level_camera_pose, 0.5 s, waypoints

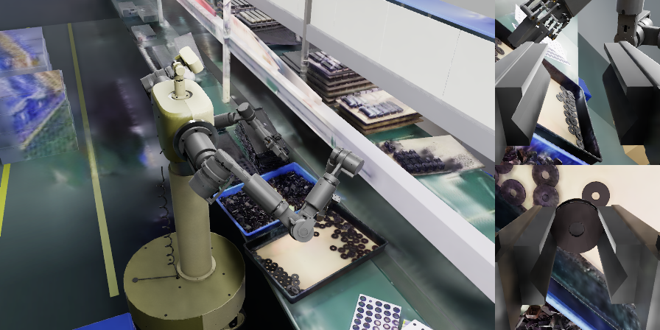R 289 1150 1341, -4 97 23, -24 21 -95, 22. L 146 1039 1590, 37 0 -93, -66 -71 -26, 30. Camera 1267, 0 56 83, 100 0 0
R572788585496597523476521405022 L537760648537500407434429474030

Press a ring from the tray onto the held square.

R554760615471552580454566441018 L537760648537500407434429474032
